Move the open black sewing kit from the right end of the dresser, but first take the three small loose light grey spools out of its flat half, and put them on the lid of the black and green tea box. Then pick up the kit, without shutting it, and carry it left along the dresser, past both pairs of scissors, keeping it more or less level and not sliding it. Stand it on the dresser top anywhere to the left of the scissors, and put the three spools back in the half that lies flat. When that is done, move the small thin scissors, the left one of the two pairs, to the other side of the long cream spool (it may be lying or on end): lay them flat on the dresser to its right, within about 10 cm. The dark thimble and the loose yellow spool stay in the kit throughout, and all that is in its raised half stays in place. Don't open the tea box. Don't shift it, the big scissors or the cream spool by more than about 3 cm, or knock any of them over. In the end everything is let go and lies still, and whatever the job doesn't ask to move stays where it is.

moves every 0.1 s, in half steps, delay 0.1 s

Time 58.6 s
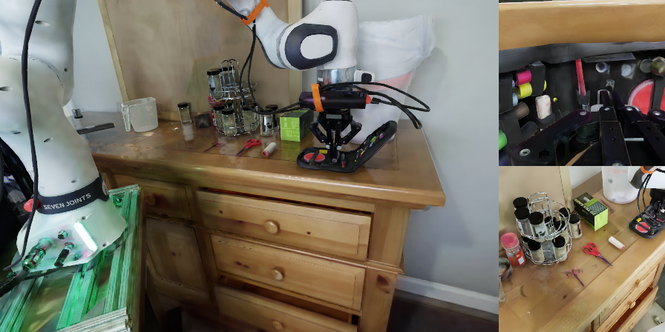C526 R550582411500600500409500542014e453454384

R497494496498500500511
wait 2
R500504498
R500504498
R500504498
R500504498
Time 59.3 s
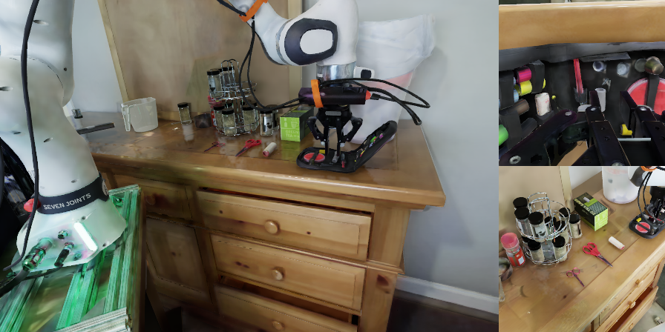C526 R550581411500600500409500542025e452453384

hold
hold
hold
hold
hold
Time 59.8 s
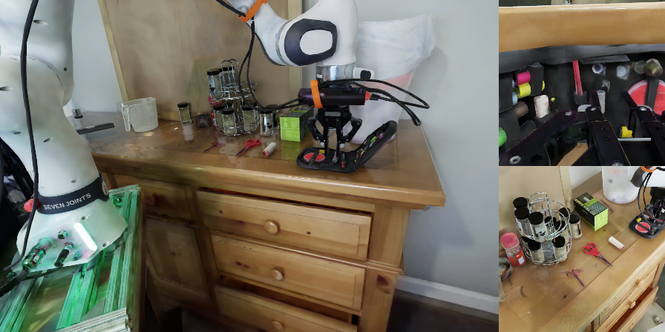C526 R549581411500600499409500542025e452453384

hold
hold
hold
hold
R504500499
R504500499
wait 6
R507506503
R511510504
R511514504
R511518504
R511520504
R511520504
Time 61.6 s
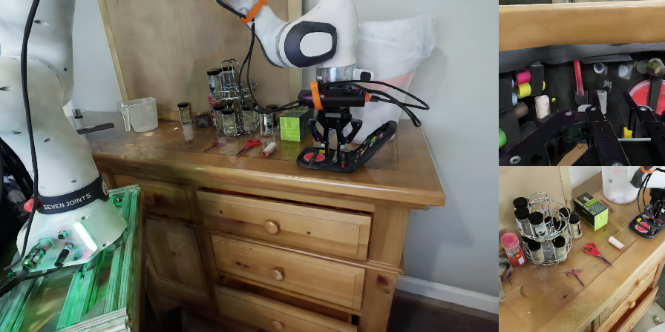C526 R550583411500600499409501542025e453453384

R511520504
R511520504
R511514504
R511510504
R511506504
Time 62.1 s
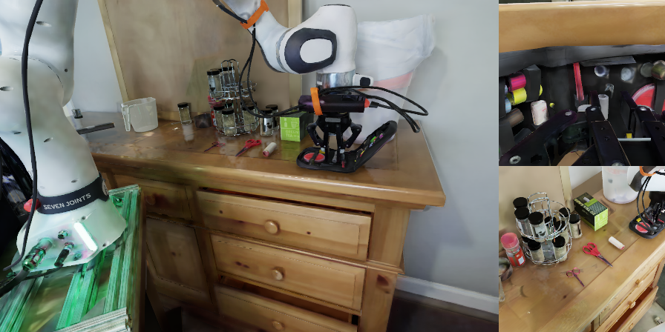C526 R550586411500600499409500542025e454455385

R511504504
R511502504
R507502503
R504504501
R502504500
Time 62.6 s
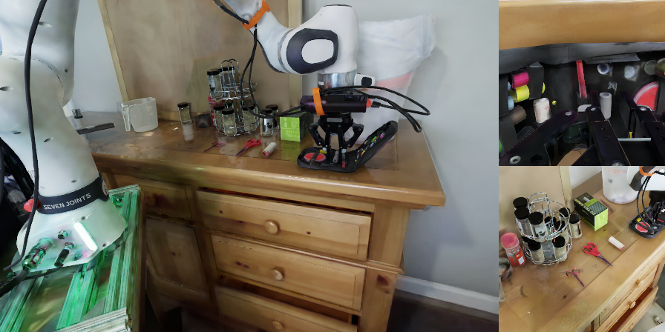C526 R551585412501600499409501542025e455455385

R500504500
R500504500
R500504500
R500504500
R500504500
R500504500
R498506500500500502496
R496508501
R496508501500500502493
R496506501
R496506501
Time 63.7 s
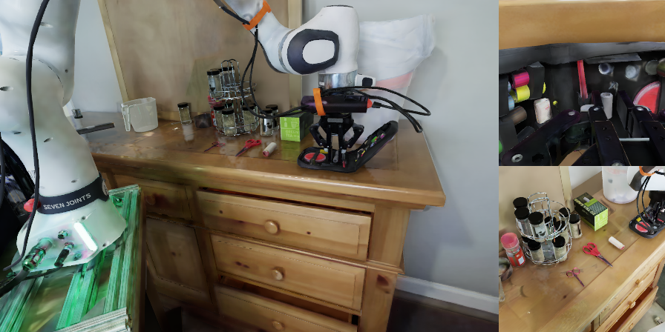C526 R551586412501600499409501542016e455456385

R496504501
R496498501
R496498501
R496498501
R496498501
R496498501
R496498501
R496498501
R496498501
R496498501
R496498501
R496498501
R496498501
R496498501502500502484
R496498501502500502484
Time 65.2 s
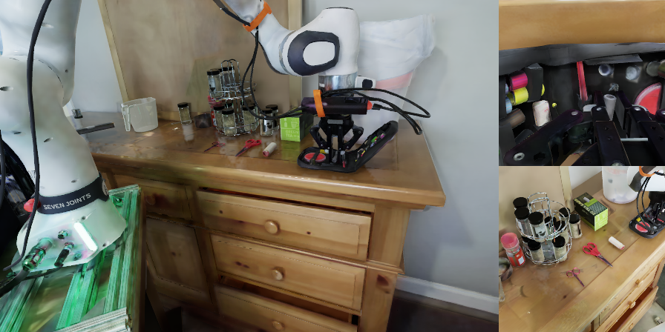C526 R551587412500600499409500542013e455456385

R498498500502500500488
R498498498500500500489
R498498498500500500489
R498498498500500500489
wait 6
R489478496
R478458492
R461438510
R445422528
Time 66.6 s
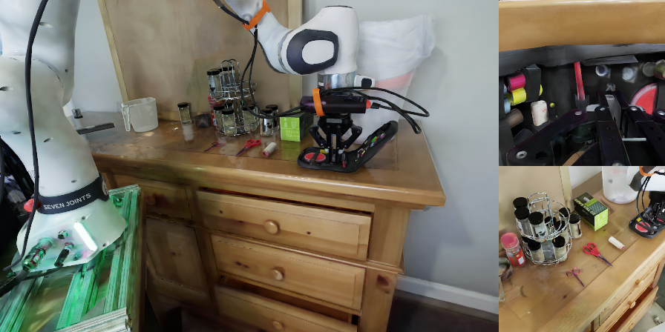C526 R550584411500600499409500542011e453454385

R417418560
R395422583
R381424605
R377424614
R400422625498506498490
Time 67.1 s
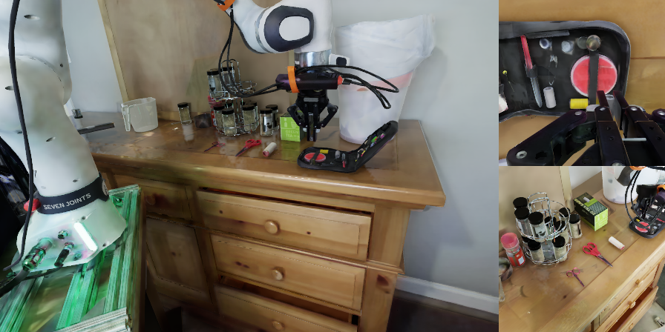C526 R534572428499600501409499541011e442446385

R428422632496510499490
R473436643495512497490
R511452651495510497490
R544478640495508497490
R566500629493506497490
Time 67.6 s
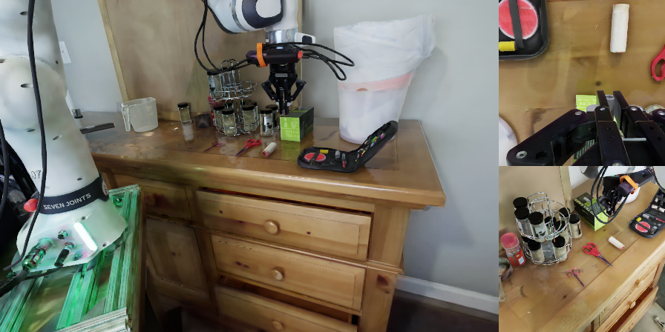C526 R523559455499600503411498545011e435444390

R572520599492504500490
R569530577492504500490
R559530555491502498490
R549524541493502497490
R537516529493502497490
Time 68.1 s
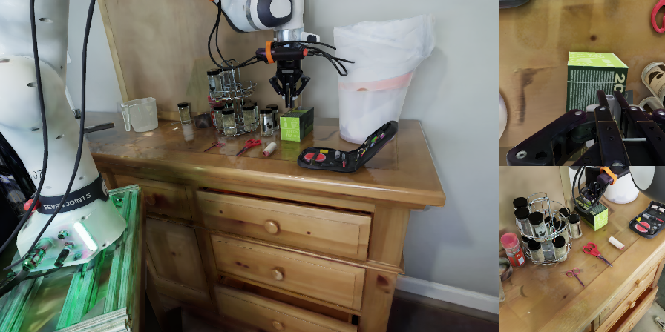C526 R530562468498600503411497546011e443450397

R529510522493502497490
R524506517493502495490
R521506514493502495490
R519504510493502495490
R516504509493502495490
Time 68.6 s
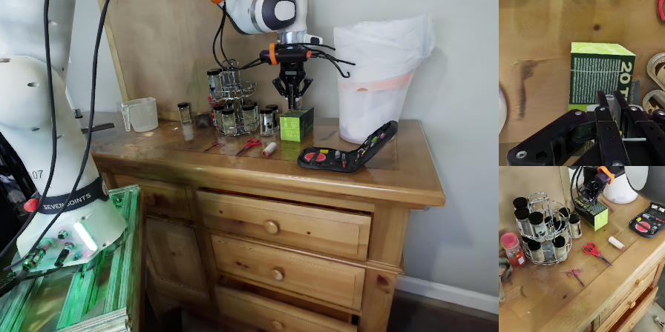C526 R532563470498600503411497546011e445453398

R518504508493502497490
R518504508493500497490
R516506507493500497490
R511506506
R507504503
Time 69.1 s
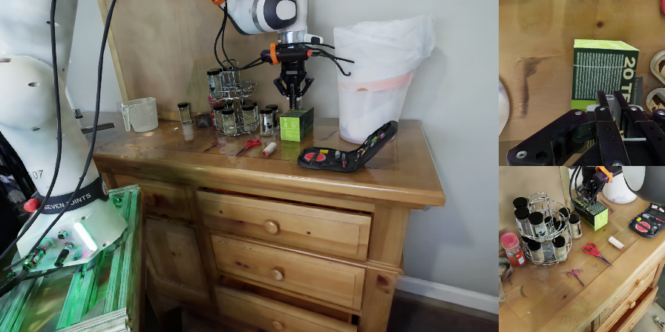C526 R533563471500600500411500546011e446454400

R504502499
R501498496
R501496494
R499496496
R497498496
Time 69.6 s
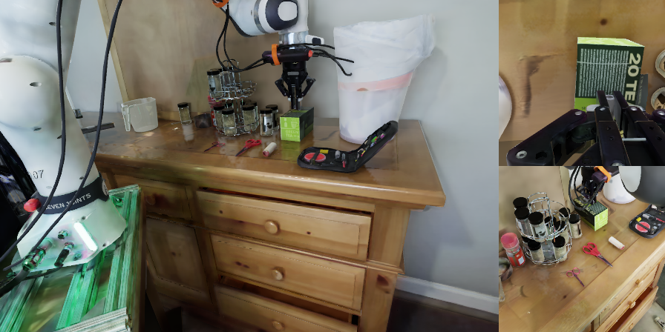C526 R534564471500600499412500547011e447455401

R496498499
R496498499
R496498499
R496498499
R495498497
R495498497
R495498497
R495498497
R495498497
R495498497
R495498497
R495510497
R498522498
R498526500
R502524502
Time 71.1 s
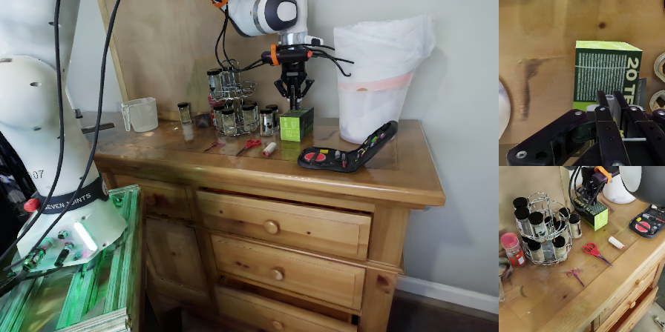C526 R533565470499600498412500547011e447455400

R507518505
R512514508
R512512510
R514510509
R514510509
R515510511
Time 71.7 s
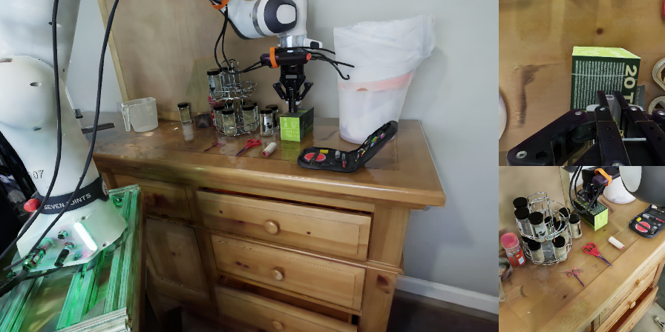C526 R532566469498600498412499547011e447455400

R512510510504500497515
R509510506502500498515
R507510505502500500515
R505506503502500500506
R504502501
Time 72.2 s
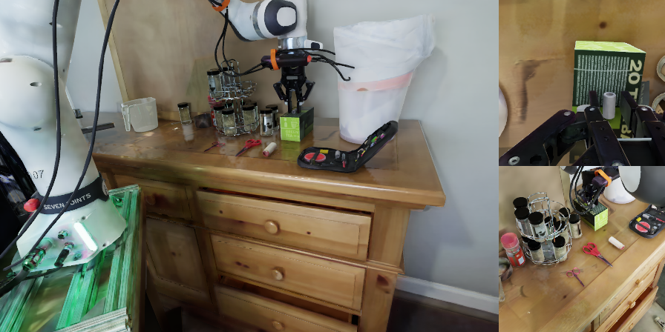C526 R533567470500600499412500547026e447455401

hold
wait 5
R498478498
R495456497
R479446457
R460440415498496502500
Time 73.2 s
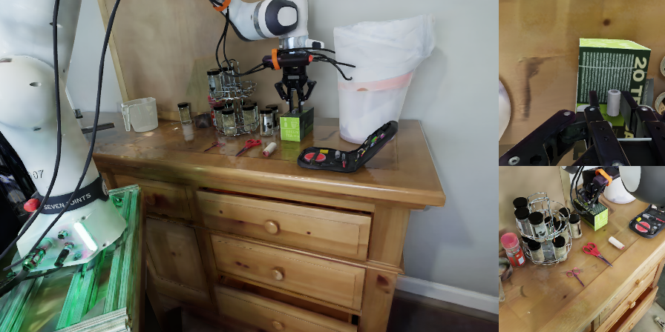C526 R535565470501600500411501546027e446454399

R450464357499494504500
R443490318497490505500
R467526305499490504500
R492552307500490502500
R534570333502492502500
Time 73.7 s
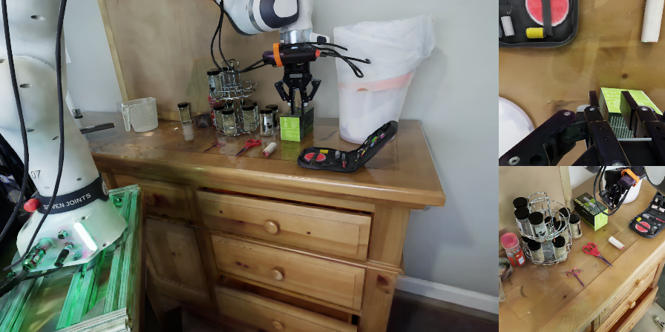C526 R534565442500600498409501541027e442448390

R568576355504494501500
R586564394
R597556424
R586544461
R574536484
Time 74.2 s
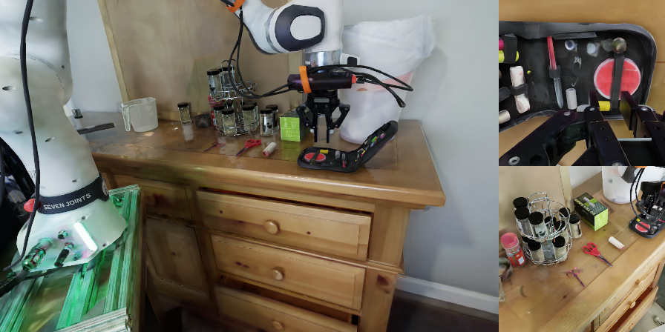C526 R548576417500600499408501539027e449450385

R548532504
R529528510
R515522513
R508518511
R506510511
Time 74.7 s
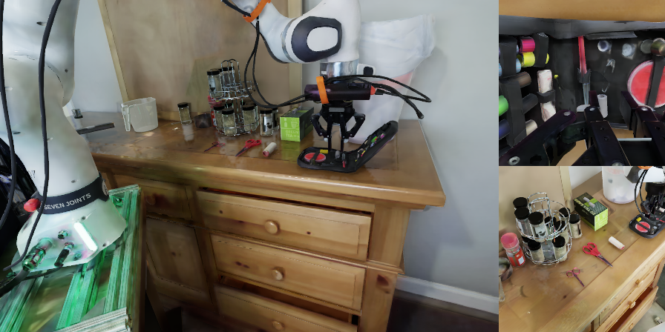C526 R553581416500600499408500538027e455455385

R504506509
R504502509
R504500509
R504500509
R504502509
R502502508
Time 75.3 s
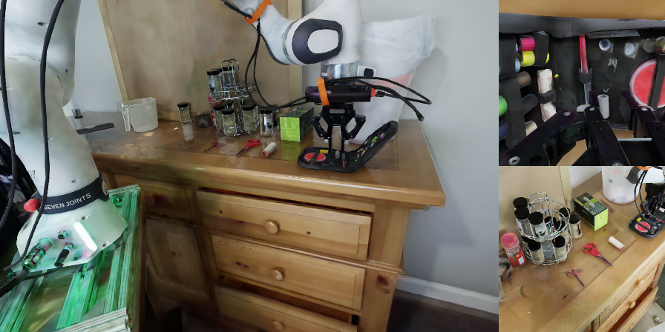C526 R554581417500600500408500539027e455456385

R501502506
R501502504
R499500504
hold
hold
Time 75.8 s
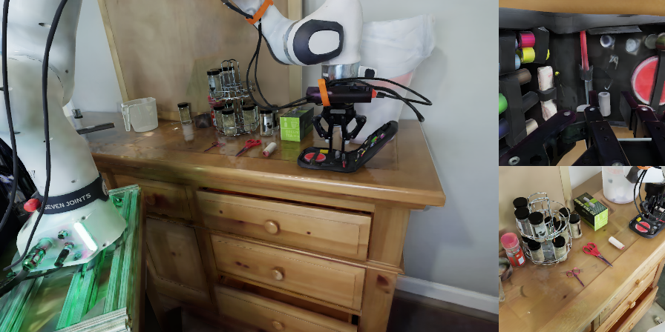C526 R554582417500600500408500539027e456456386

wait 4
R502502498498498500500
R504506499
R504510499
R504514499
R504518499
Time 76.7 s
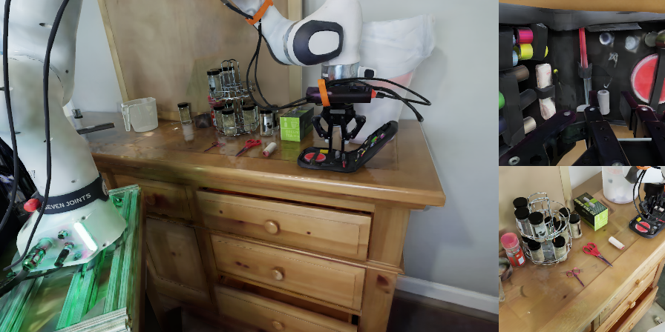C526 R554583418500600500408500538027e456457386

R504518497
R504518499
R506518499
R506514499
R508510498
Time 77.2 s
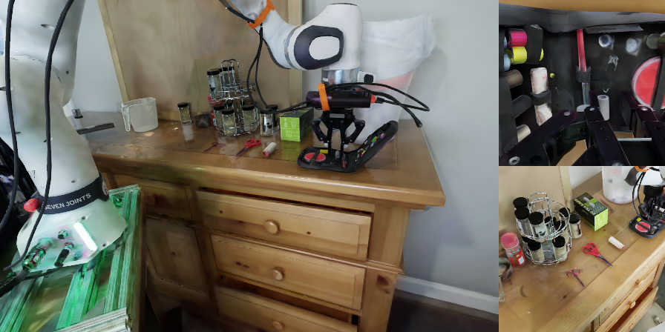C526 R553585418498600500408499538027e457458386

R508508498
R508508498
R508508498
R508508498
R508508498
R508508498
R508508498
R506508499
R506508499
R506508499
R506508499
R506508499
R500510500
R496512501
R496512501500498498495
R496512501500498498495
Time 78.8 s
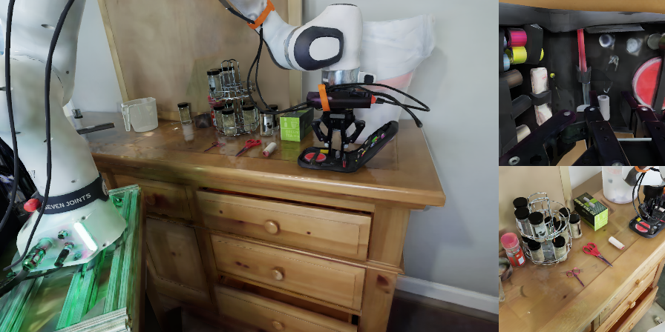C526 R554585418499600500408499538025e457458386

R494512501
R490512502
R490512502
R490512502
R490512502
R490512502
R490512502
R490512502
R490512502
R490512502
R490512502
R490512502
R490512502
R490512502
R490512502
R490512502
R490512502
R490512502498498500495
R490512502498498500495
R490512500
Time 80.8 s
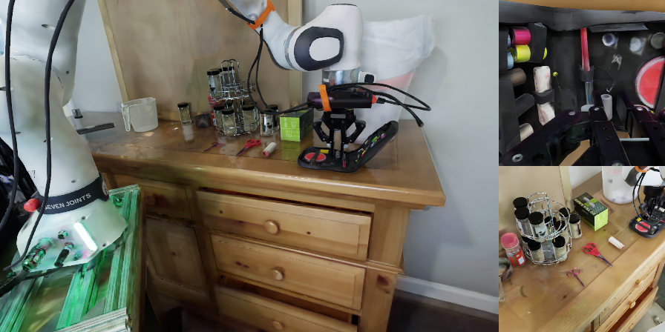C526 R554586418500600500407500537016e457458387

R489508498
R493504495
R492502493
R494502493
R494502493
R494502493
R494500493
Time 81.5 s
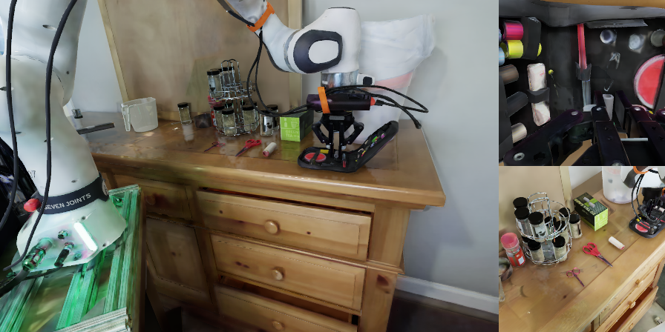C526 R554587419500600500407500537016e458458387

R494500493
R494500493
R494500493
R494500493
R494500493
R494500493
R494500493
R494500493
R494500493
R494500493
R497498495
R497496496
R497496496
R497496496
R497496496500502500484
R497496496500502500484
R497498496500502500488
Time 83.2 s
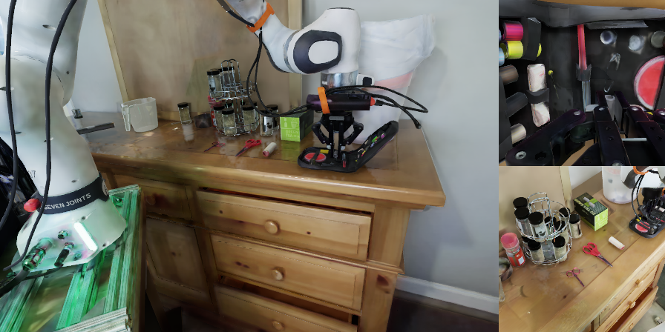C526 R554587419500600500407500536011e457458387

R495498497500502500489
R495496497500502500489
R495496497500502500489
R495496497
R495496497
R495496497
R495496497
R495496497
R495496497
R486472493
R476448491
R449416509
R426384526
R394368561
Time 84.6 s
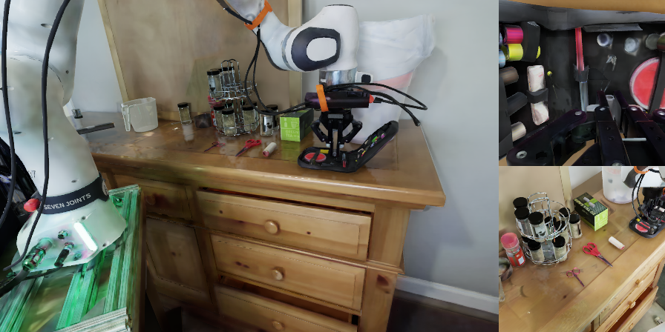C526 R552582419501600500407501536011e453455387

R366364590498506502490
R365378625498510502490
R373396643498514502490
R407426650498516502490
R440452650497516505490
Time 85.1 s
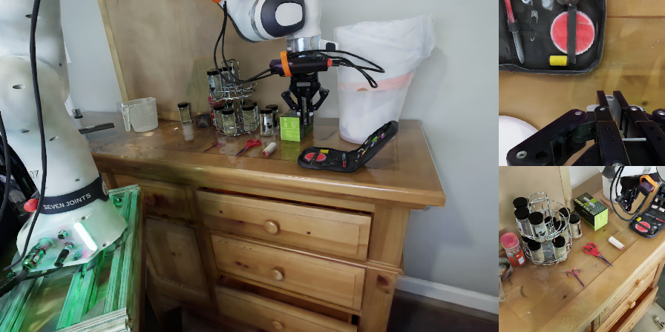C526 R533564443502600501408501540011e441446389

R472476620497512505490
R497490595497510505490
R514500565497506505490
R517504543497506505490
R514502530497504505490
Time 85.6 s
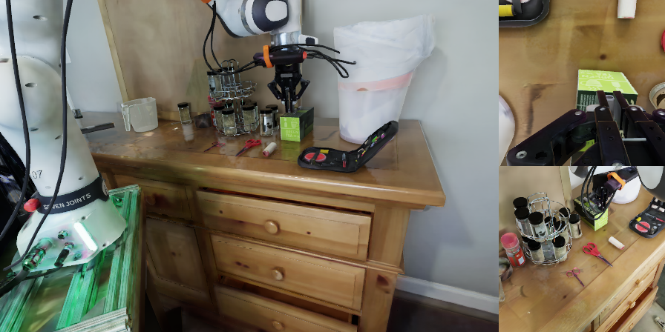C526 R529564461502600501410501544011e440448394

R509496523497504505490
R504488518
R501484514
R498480511
R498480509
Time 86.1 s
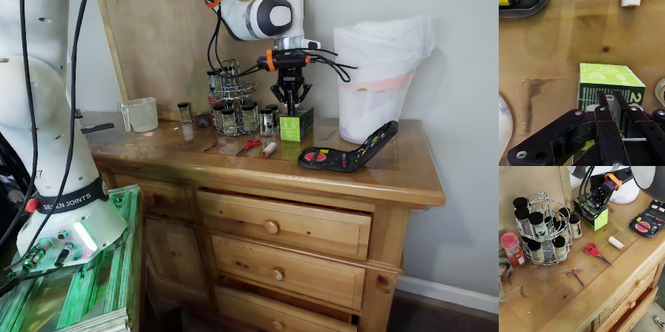C526 R530566462501600501410501544011e443450396

R498480509
R498482509
R498484509
R499490506
hold
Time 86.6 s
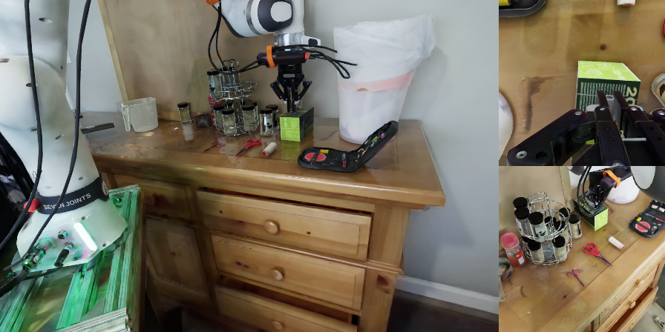C526 R530563463500600500411500545011e443450396

hold
R500504498
hold
hold
hold
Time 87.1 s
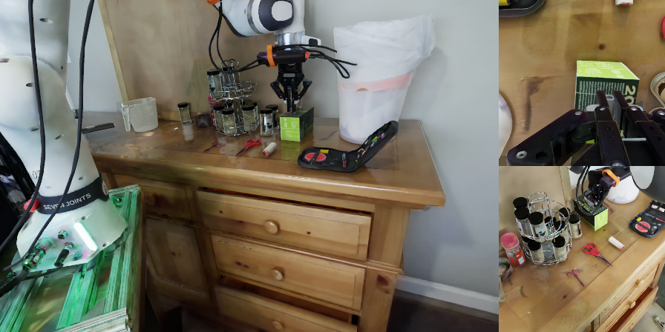C526 R530564464499600499411500545011e443451396

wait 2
R500508500
R500520500
R500524500
R500524500
R502518502
R504512501
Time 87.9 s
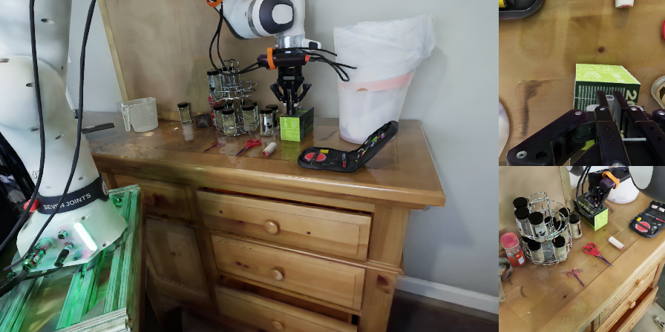C526 R529566463498600498411499545011e444451397

R505508503
R505506503
R505504503
R505504503
R504506501503500495515
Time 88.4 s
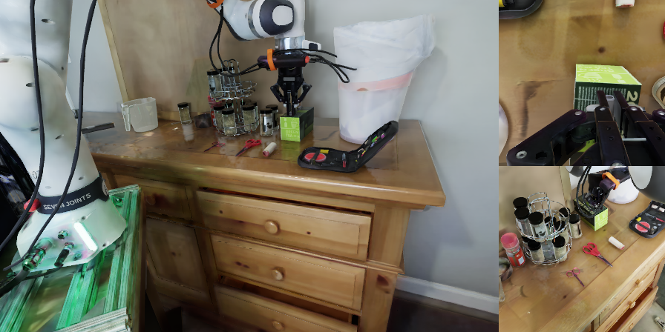C526 R530566463499600499411499545011e444451397

R502506500502500498515
R497504496500500498515
R497502496500500500506
hold
hold
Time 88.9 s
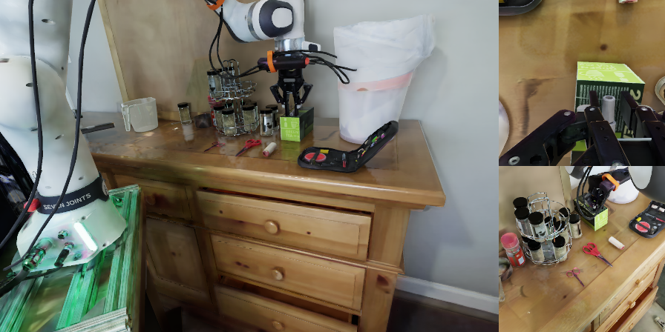C526 R530567464500600500411500545027e443451396

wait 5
R497478495
R496458493
R482452455500524500500
R464452418502546502500
R465478385503582505500
R473502371507606505500
R502522383509622504500
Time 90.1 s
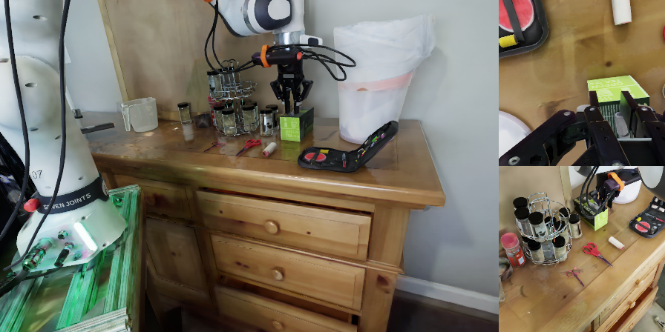C526 R529563450500600500430501571027e440447392

R528534398509630504500
R553536421511632504500
R575536437511634504500
R596536451511628504500
R614540460509624504500
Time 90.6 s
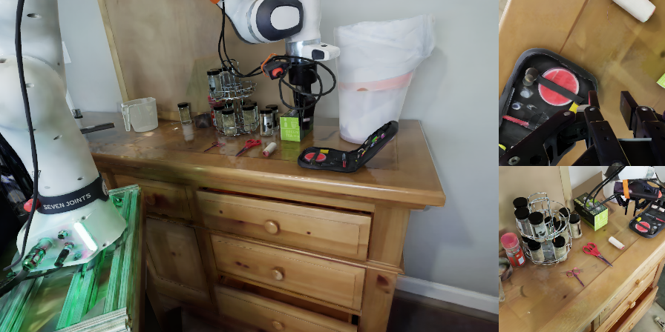C526 R538569430502600504506496600027e441446388

R613536474507596505500
R606534488505570503500
R582528503505540503500
R562524512505522503500
R542518516505510505500
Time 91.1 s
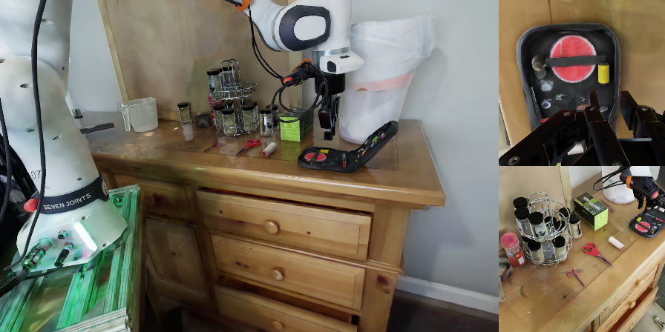C526 R553574423504600504548494588027e449452390

R532514516505504505500
R522508516503502505500
R516506517503502505500
R512504518503502505500
R510502518503502505500
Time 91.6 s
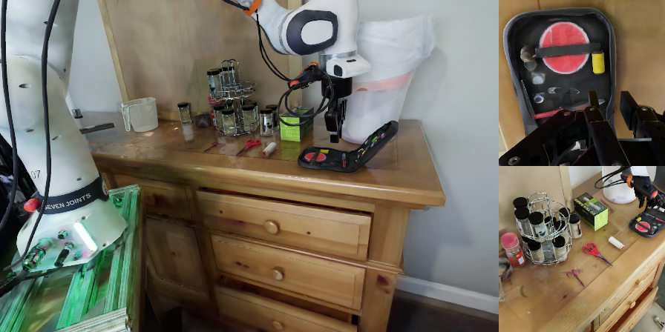C526 R555576423504600504549494587027e452454391

R508502517503502505500
R508502517503500505500
R505504515503500505500
R504502511
R502502508
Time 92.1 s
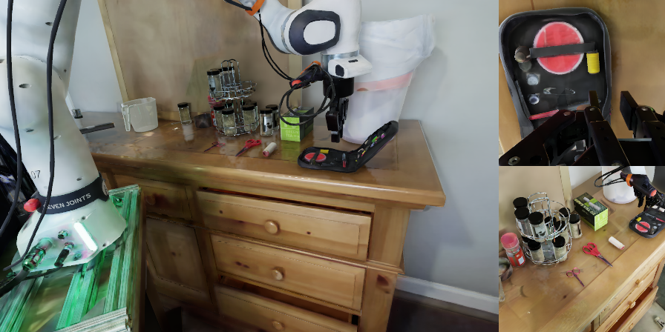C526 R556576424503600506550494586027e453455391

R501500504
hold
hold
R498498498
R498498498
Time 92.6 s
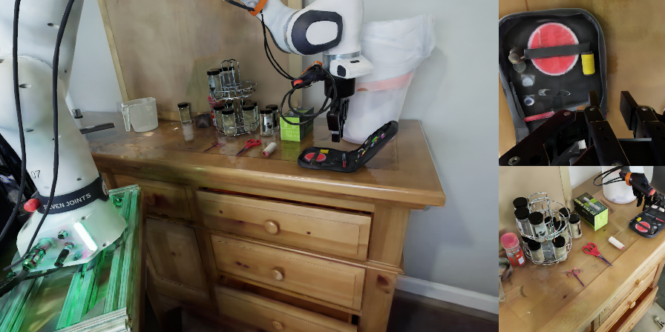C526 R557576425502600506550494586027e453456392

R498498498
R498498498
R498498498
R496498499
R496498501
R496498501
R496498499
R498498498
R498498498
R498498498
R498498498
R500524500500502500500
R504548501500504500500
R504560501
R511564502
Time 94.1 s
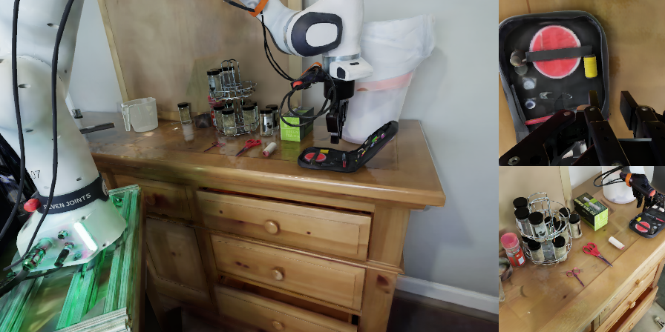C526 R556579425501600506550494586027e454457392

R515552503
R515536505
R517520505
R517512505
R517510505
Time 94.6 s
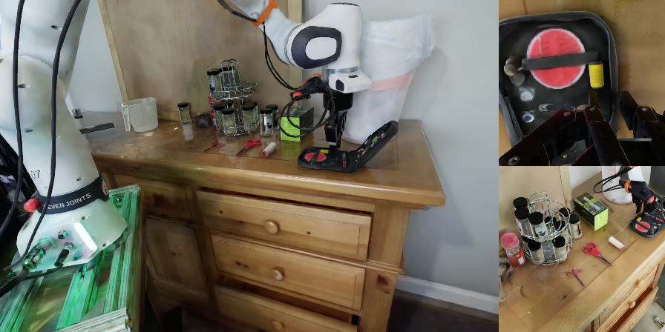C526 R555584425500600506551495586027e456459393

R517510505
R515510505501502496474
R511510504500502498474
R507508503500502500478
R507504503500500500488
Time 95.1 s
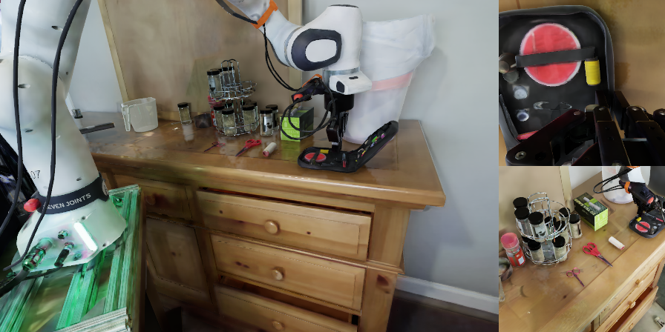C526 R557585425502600507551493586006e457460393

R504504497498500500495
R504504497498500500495
R504504497498500500495
R504504497
R502504498
R502504498
R502504498
R502494498
R502484498
R487464499
R471444500
R433422504
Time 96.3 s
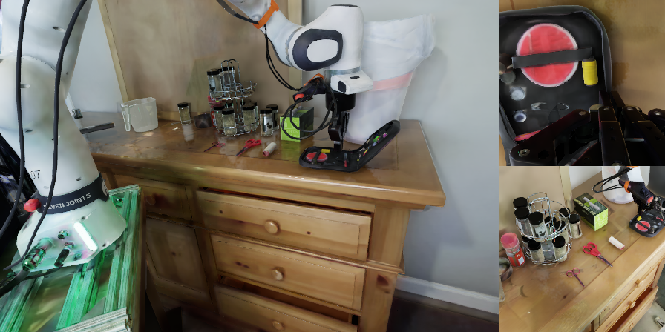C526 R558584426503600507551493586006e455458393

R393402508
R349390511
R316386510
R295390506
R286398504
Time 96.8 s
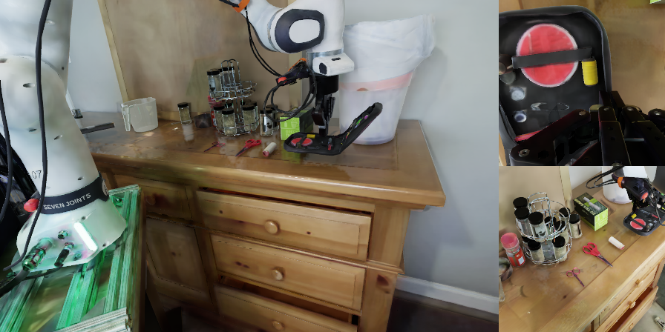C526 R543571431503600507551492585006e443449389

R282410503
R282418503
R282430505
R285436508
R288446512
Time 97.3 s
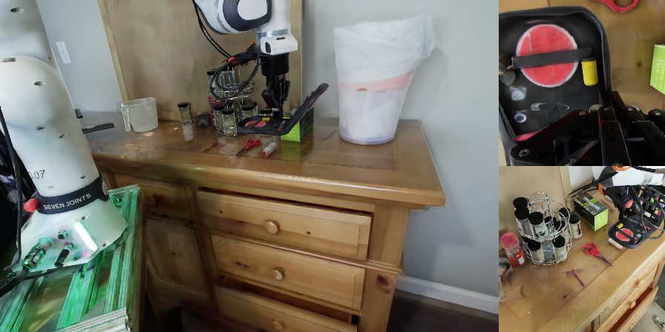C526 R511559438502600507551493585006e421437380

R292452513
R297462516
R302470519
R307482524497502496495
R310490530
